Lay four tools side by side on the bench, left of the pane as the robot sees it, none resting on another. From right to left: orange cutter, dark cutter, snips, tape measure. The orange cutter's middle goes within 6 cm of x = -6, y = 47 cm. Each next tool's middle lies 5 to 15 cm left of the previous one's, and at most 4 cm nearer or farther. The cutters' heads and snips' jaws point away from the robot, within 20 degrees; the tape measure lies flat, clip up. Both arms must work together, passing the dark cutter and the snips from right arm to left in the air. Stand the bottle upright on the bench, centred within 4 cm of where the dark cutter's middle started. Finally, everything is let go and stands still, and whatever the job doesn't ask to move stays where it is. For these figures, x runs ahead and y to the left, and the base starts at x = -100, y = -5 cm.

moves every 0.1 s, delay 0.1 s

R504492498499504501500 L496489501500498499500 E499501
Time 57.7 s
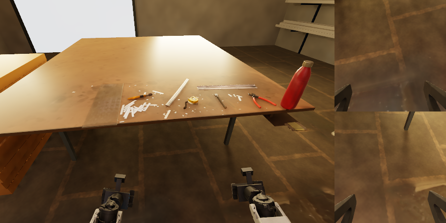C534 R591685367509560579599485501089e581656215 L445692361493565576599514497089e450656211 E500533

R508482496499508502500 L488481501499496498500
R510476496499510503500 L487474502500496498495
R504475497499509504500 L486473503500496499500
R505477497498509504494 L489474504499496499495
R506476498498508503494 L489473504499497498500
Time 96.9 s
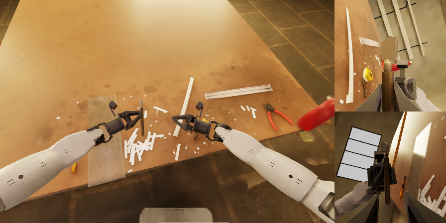C558 R508660342405498533508596528033e622631241 L471660347585502552519405474014e376605236 E500558

R537505503499498489507 L467502493496498513490e482477485
R537504504499499488507 L468503490496498513490
R537501507500499488508 L468505489496498513490
R537498507500498489505 L468505490496498513490
R539500509500499489507e518484499 L468505490496498513490
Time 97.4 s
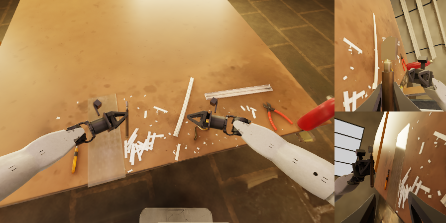C558 R525663343406517530525593527041e634623240 L454660345579524556540410481014e368594230 E500558

R538501508500499489505e516485498 L469505489497498512490
R536503507499499489507 L469506488497498512490
R535506504498498489505 L469507488496498513490
R537504506499499489507 L470507487496498513490
R538501509500499489505 L470506488496498513490
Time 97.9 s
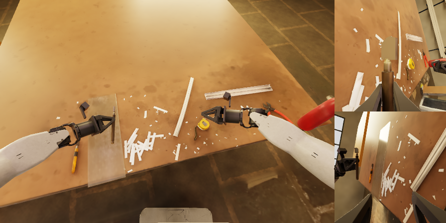C558 R542664346410534527541587527050e642615240 L439664340570544557559420488014e362582226 E500558

R538501510500499488507 L470507487496498513490
R538501510500499488505 L470506488496498513490
R538501509500499489507 L470506487496498513490
R538502509499499489506e515476507 L470507487496498513490
R539504508499499488507e514475508 L470507487496498513490
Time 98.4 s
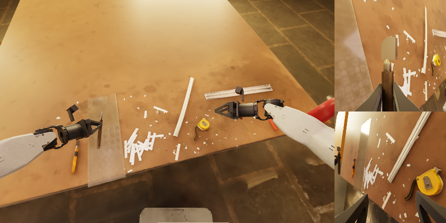C558 R559665350417551525556578528059e648607242 L424667336555562556576436496014e358573223 E500558

R540500511500499488505 L470507488497498513490
R540496514501500489507 L471507487497499512490
R538499511500500489505 L470507487496498512490
R537502508499499489507 L470507487496498513490
R538503508499499489505e509478509 L471507487496498513490
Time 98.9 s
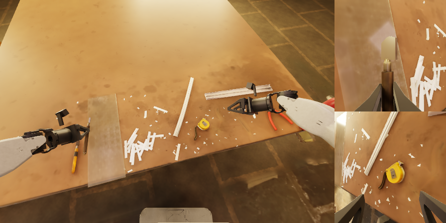C558 R577666355428566523570566528068e653599245 L409672331538575554589454502014e356566220 E500558

R538502509499499489507e509476509 L471507487496498513490
R541497512500499488505 L471507487496498513490
R542493516501500488507 L471507487496498513490
R539495513501500489506 L471506487496498512490
R537500509500499489507 L471507487496498512490
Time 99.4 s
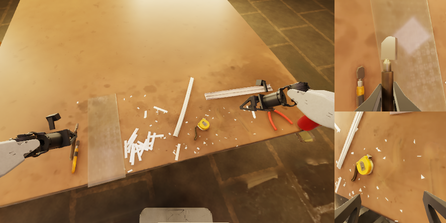C558 R595668359443579521581551529077e656591249 L394676325517585550597476509014e355561218 E500558

R536503507499499489505e504482509 L469507487496498513490
R537502508499499489507e504481510 L470508487496498513490
R540496512500499489505 L470509487496498513490
R541492516501500489505 L471510488497499508490
R539495513500500490500 L471512488498499504490
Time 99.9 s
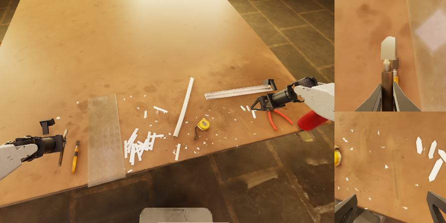C558 R612671362459589518588535531086e657586253 L381680320498589545599496512014e355560217 E500558

R536501508499499489500 L469514488
R536502508499499489500e500486510 L470516488
R535500508499499490500e500485511 L476520491
R537495513500499489500 L481525493
R535491517502500489500 L492526496
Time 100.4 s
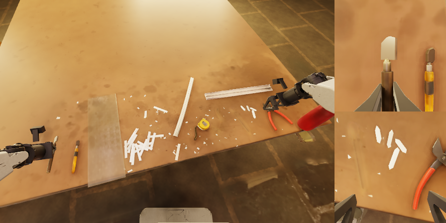C558 R631673364476596514593518532088e657581256 L367688315494590544599500513014e355561217 E500558

R527495512501500492500 L501525497
R520501505499499494500 L502520498
R509503501499499497500e499491507 L501511499
R507501502500500497500e500489507 L499506499
R510494507501500497500 L498503500e501506496
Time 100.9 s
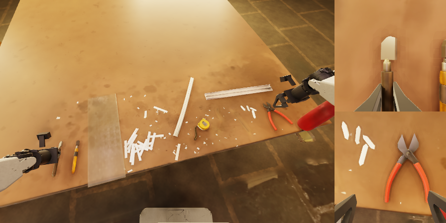C558 R643674366488598513594508532088e657578259 L368698313495590542599499513014e357569218 E500558

R512491511502500497500 L497503500e502506496
R509496507501500497500 L498507495
R506500503500499498500 L500511489
R505502501499499498500 L500509491
R507502501500500497500 L500505497
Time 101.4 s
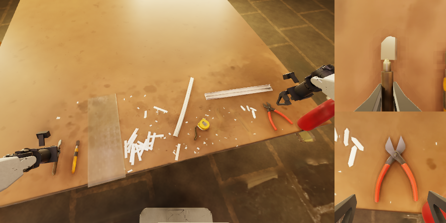C558 R648672369493599514595502533088e656576261 L367699315495590544599499513014e357571217 E500558

R507499503e499493504 L498503499
R503498502e500493504 L498500500
R501495504
R500494505
hold
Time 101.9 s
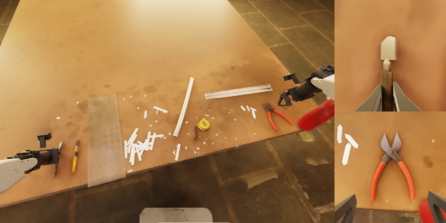C558 R650673369494599514595501533088e656575262 L367701314495590543599499513014e357572217 E500558

hold
hold
R500510501500499499500 L500499500500500500521
R499519501 L500499500500500500521
R497524501 L499499500500500500518
R497529497
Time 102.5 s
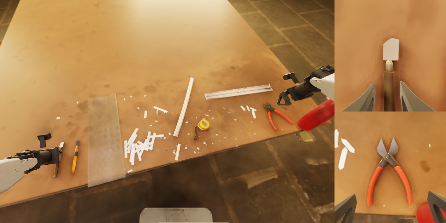C558 R651675371495599516594500533088e655576264 L367701314495590544599500513032e357571217 E500558

R498529497 L500486499
R499527498 L501473499
R498526499499499500500 L501464500
R498526499 L502462502
R497516499 L502477501
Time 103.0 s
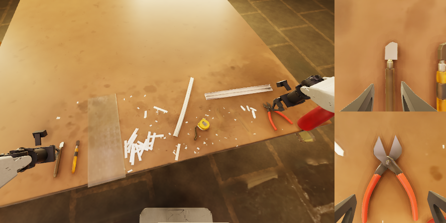C558 R651688371496599515594499533088e650582267 L367692314494590544599500513033e356564216 E500558

R497514498 L505481500
R500515499 L509481501
R501516499e491513501 L510479501
R499512497e494511500 L504485501
R497512495 L503488501
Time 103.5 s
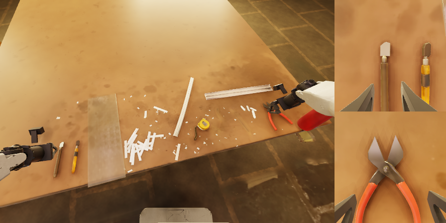C558 R651695371496599515594499534088e646587269 L369684313494590543599500513033e354557216 E500558

R499511495 L505489501
R499508499 L508489502
R499507499 L506489502
R499507498 L504489502
R499506498 L504490502
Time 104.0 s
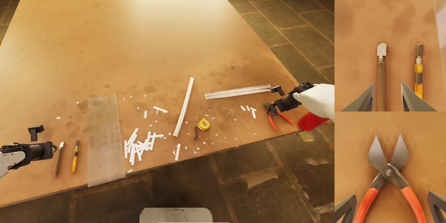C558 R650699371496599515594499534088e644589270 L372680313494590543599500513033e354554215 E500558

R499506498 L505491502
R499506498 L504492502
R499504498 L503494501
R499502498 L501496502
R499501498 L501496502
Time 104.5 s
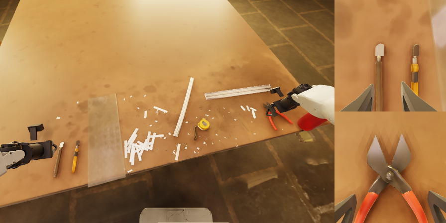C558 R650701371496599515594499534088e643591271 L373678313494590543599500513033e354552215 E500558

R499501498 L501497501
R499501498 L501497501
L501497501
L501497501
L500498500
hold
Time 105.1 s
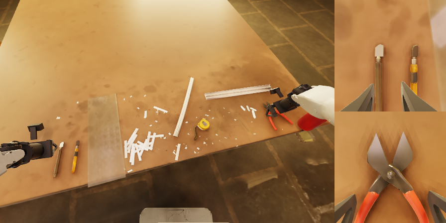C558 R650701371496599515594499534088e643591271 L373677313494590543599500513033e354552215 E500558

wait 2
R501499500500500500460
R501499500500500500460
R500499500500500500460
R500499500500500500460
R500499499500500500460
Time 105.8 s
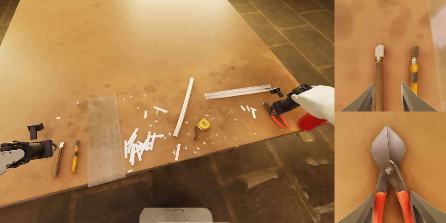C558 R650701371495599515594499534044e643591271 L373677313494590543599500513033e354552215 E500558

R500499500500500500460
R501499499500500500460
R499484499 L512498502
R498469499 L523496504501501499500
R496462499 L530495505
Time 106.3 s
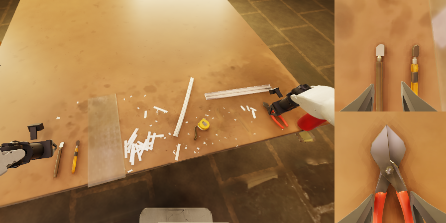C558 R648700370496599514594499535044e644590270 L374677313493590543599501513033e354552215 E500558

R500454505 L527496505502501494500
R498452506 L523497504502501490500
R494457503 L519497503502502490500
R482464500500500505490 L517497504503502491507
R475468498500500509490 L517496504504501491507
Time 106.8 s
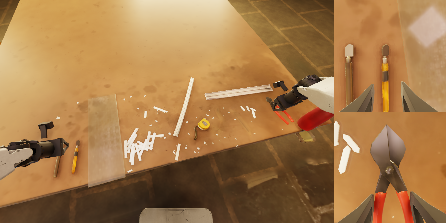C558 R644684368494599513594501535044e652582264 L388676315507589545599487510035e354554216 E500558

R474469499500500510490 L517497503503501491500
R473474497500501511490 L517497503503501491507
R471479497501501511490 L518497503503501491507
R469484495500500510490e506488497 L517497503503502491500
R467489493499500510490e504489499 L518498502503502491507
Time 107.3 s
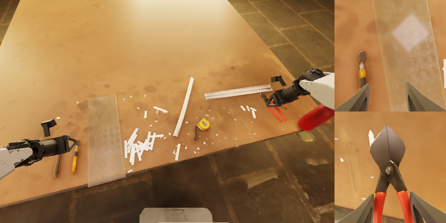C558 R629674366477596512592518534044e656579261 L396673318522584550596471506045e354554216 E500558

R466486497500500511490 L519499501502501490507
R466482502502500512490 L519500501502501490500
R465486498501500512490 L518499502503502491507
R465492493500500511490 L518499502503501491507
R465494492500500511490 L517499502502501491500
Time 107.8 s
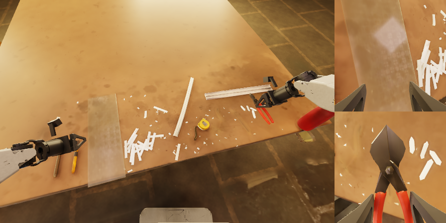C558 R612671362459591511587535534044e656577260 L407671319538576552589455501055e354556216 E500558

R464493493500500511490 L518499502502501491507
R464490494500500512490e500497502 L518499502503501490507
R464488496500500512490e499496503 L518499502503502490500
R463485499500499512490 L517499502503502491507
R461484500501500512490 L518499502502501491507
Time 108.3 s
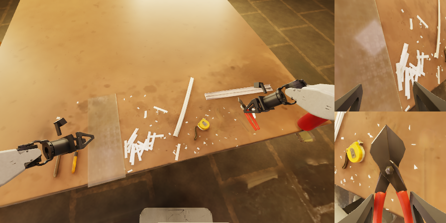C558 R596672356444582508579551533044e656579259 L416669321552566554580440496064e355561217 E500558

R462487497501500512490 L518499501502501491500
R458490493500499513490 L518500501502501490507
R459491493499499513490 L518500502503501490507
R461490494499499512490 L517501501503501491500
R460489494500500512490 L518500500502502491507
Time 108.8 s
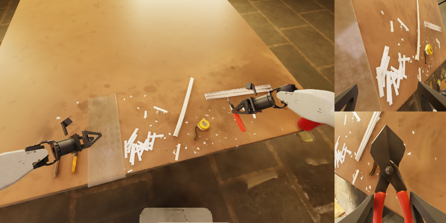C558 R579670353429570508569565532044e655582259 L425667322564554555569428491074e356567217 E500558

R458486496501500513490 L519500500502502490506
R460487495500499513490 L518500501502501490500
R460489494499499513490 L519500502502501491507
R459488494499500513490 L519500501502501490507
R460487494500500513490 L518499501502501490505
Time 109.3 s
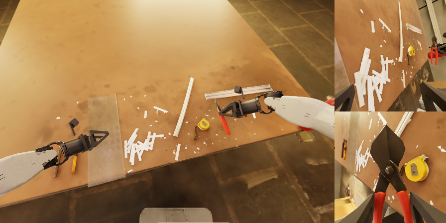C558 R561668349418556508555577531044e652587261 L434666323573540555555418485083e358574218 E500558

R459487494500499513490 L518500501502501491500
R459488494500499513490 L519499501503502491500
R460487495500500513490 L519500501503502490500e509523498
R459486494499500514490 L519500502502501490500e510524498
R459487493499499514490 L520503499501501490500
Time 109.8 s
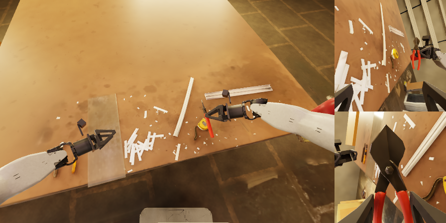C558 R543666346408540507540586531044e647594263 L443665325580523555540411480086e361583219 E500558

R460487495500499513490 L520502497501502491500
R460487496500500513490 L519501499502502491500
R460487497499500514490 L519500501503502490500
R461488496499500513490 L519501501503502490500
R460489496499500513490 L521501500502502491500
